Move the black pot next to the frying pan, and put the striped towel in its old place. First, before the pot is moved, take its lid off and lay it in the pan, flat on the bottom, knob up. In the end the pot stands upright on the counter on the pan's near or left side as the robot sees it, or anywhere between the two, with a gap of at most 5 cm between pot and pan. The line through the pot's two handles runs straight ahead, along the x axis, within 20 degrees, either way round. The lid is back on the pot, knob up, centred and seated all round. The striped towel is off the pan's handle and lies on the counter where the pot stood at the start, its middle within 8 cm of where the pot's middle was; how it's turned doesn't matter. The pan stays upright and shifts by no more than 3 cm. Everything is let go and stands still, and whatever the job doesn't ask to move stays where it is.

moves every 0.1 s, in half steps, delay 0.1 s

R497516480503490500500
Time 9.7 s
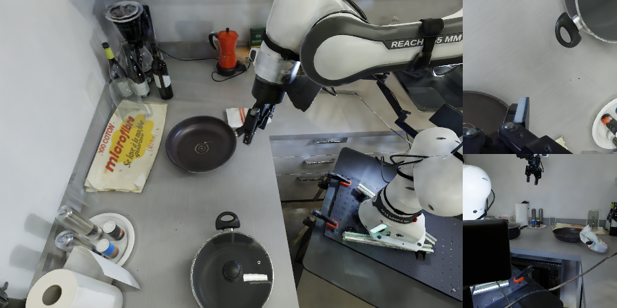C555 R516625350481596477453471417088e645556332

R494532462504482501500
R489550441509472502500
R487564432512466501500
R488568433513466503500
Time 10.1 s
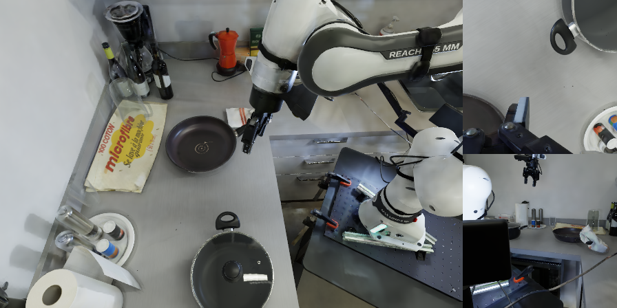C555 R515629344483596477460472413088e643555332

R489568436513464503500
R489568439513462503500
R491564443515464504500
R488566443515462504500
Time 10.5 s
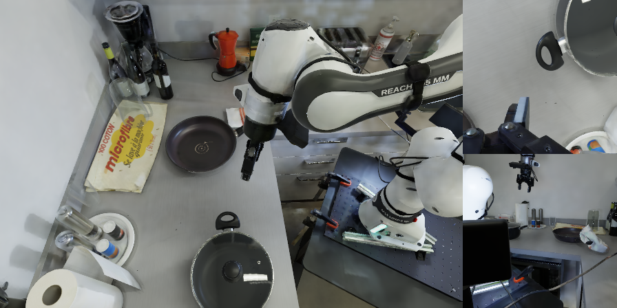C555 R513638332487597479475476406088e640555332

R488566440515462504500
R488564440515462504500
R488566440515462504500
R486566439515462504500
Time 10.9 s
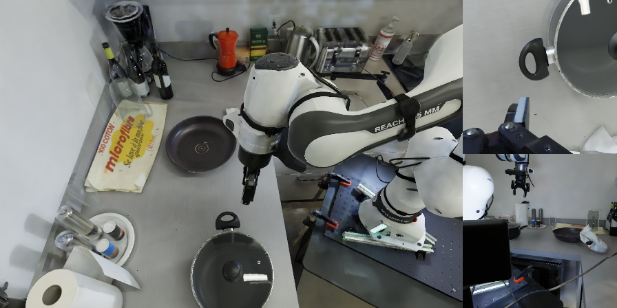C555 R511647322490598482492481402088e635555332

R487564442512462504500
R485566441512462504500
R485566441512462504500
R484564442513462503500
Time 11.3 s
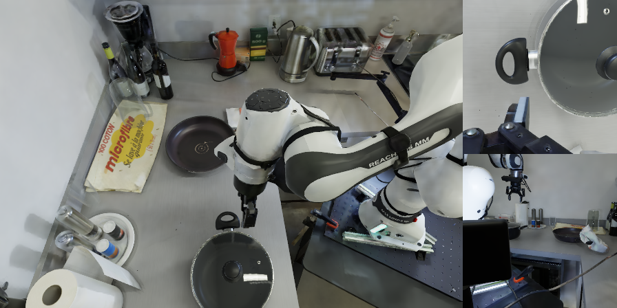C555 R510656311492599485510486401088e629556332

R483564439513462503500
R480562437512462504500
R478558437512462504500
R476556439512464504500
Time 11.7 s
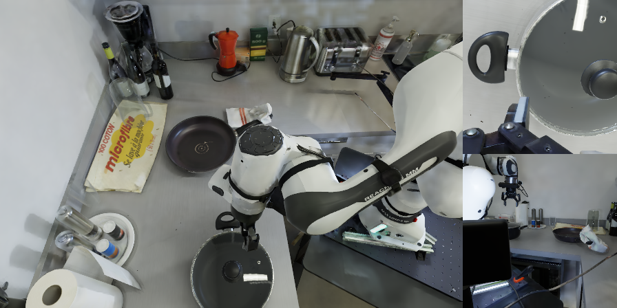C555 R509666301494599490527492404088e622557331

R475550443510466503500
R477544452508470503500
R478536460506474502500
R480528470505478504500
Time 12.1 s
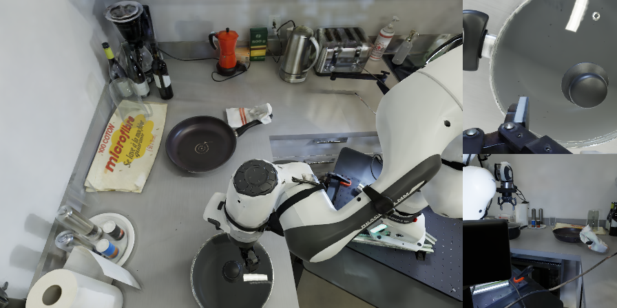C555 R508674292495600493541496409088e614559330

R482516481505484504500
R484512485503488502500
R487510487503488502500
R487510487503488502500
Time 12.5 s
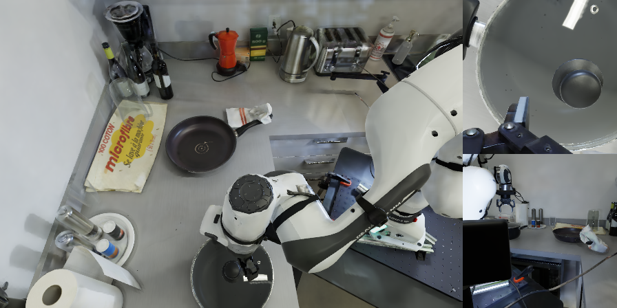C555 R506677288496600495547497412088e610560330

R488512486505488504500
R488512486504488505500
R488512486502488504500
R489510489502490504500
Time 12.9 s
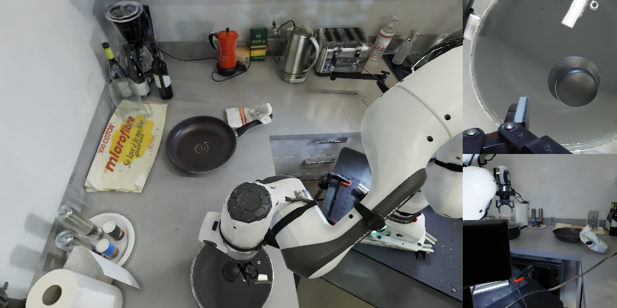C555 R506679286495600496550498414088e608561330

R489506494502492504500
R490502497502494504500
R490500500502494504500
R492498501
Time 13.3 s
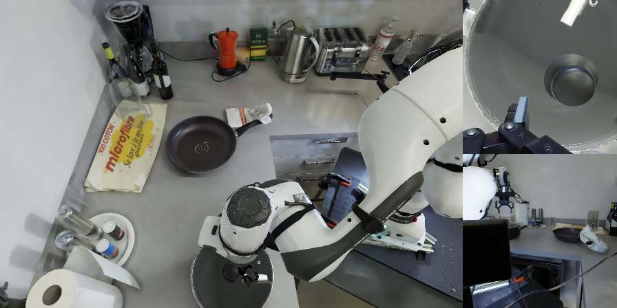C555 R506680285495600496552499415088e607561329

R492498501
R494500501
hold
hold
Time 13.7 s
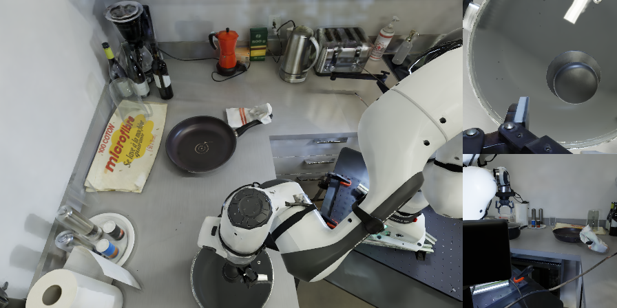C555 R505679285494600496553500415088e607561329

hold
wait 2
R497522498
R494540495
R494542495
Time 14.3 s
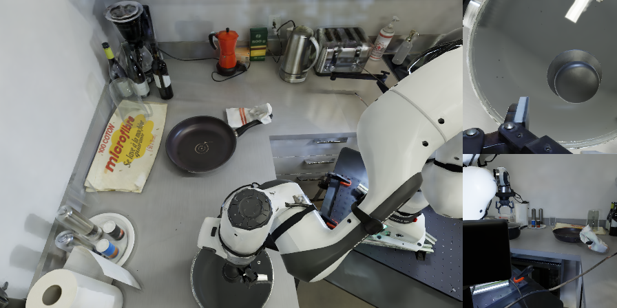C555 R504680285493600496554501416088e606562329

R496548495500504497480
R498544496500504497480
R497538498500506500484
R496532499500506500495
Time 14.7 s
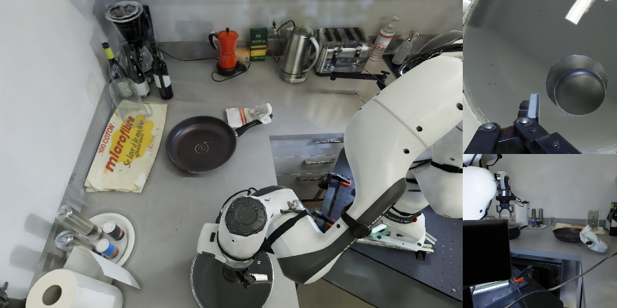C555 R504687284494600496556500417070e602564330

R496526499500506500500
R497522500502506501500
R498520503502508501500
R498518503502508501500
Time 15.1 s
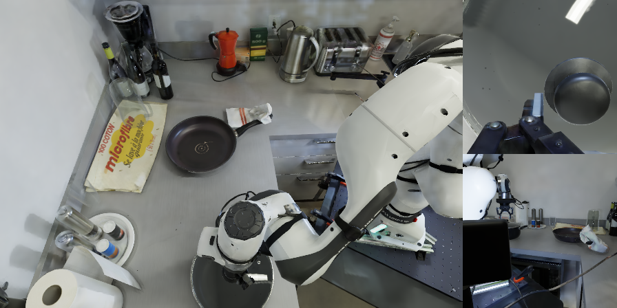C555 R503691284494600495556499417068e599565330

R498520503503508500500
R499516504503508500500
R499512504502508501500
R499506502500506500500
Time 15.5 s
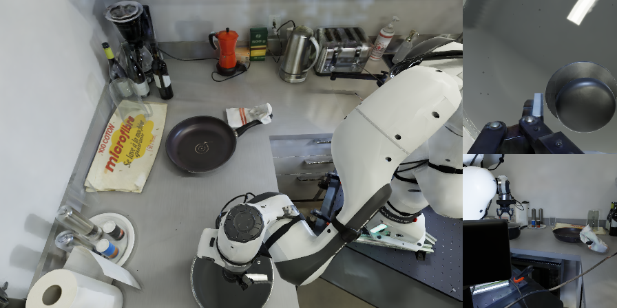C555 R503694284495600496556500417068e597566330

R499502502500506500500
R500500503502506501500
R500500503502506501500
R500500503502506501500
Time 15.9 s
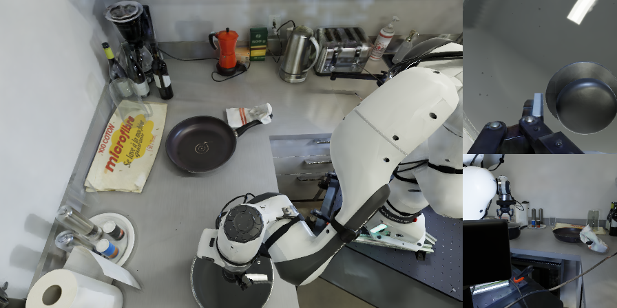C555 R503694284494600496556500417068e597566330

hold
hold
R500498503500502500460
R500498503500500500460
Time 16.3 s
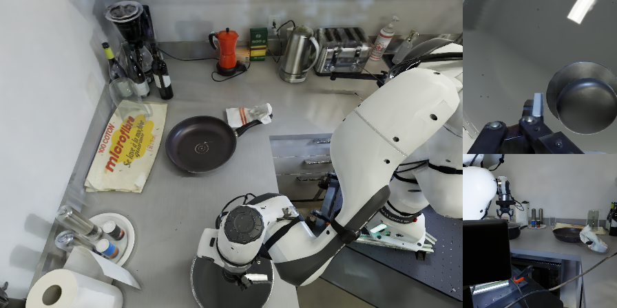C555 R503695284494600496554500416066e597566329

R502498501500500500460
R502498501500500500460
R502498501500500500460
R502498501500500500460
